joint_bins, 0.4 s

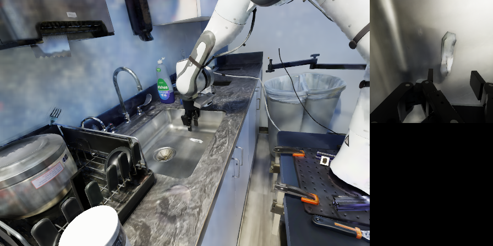R joints -19 41 -3 -104 2 146 -7, 599 -243 -60, 0 -1 -100, 29 96 0, 54. Camera 294 536 402, 36 -81 -46, -93 -34 -14

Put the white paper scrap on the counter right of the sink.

127 150 129 136 129 141 132 139
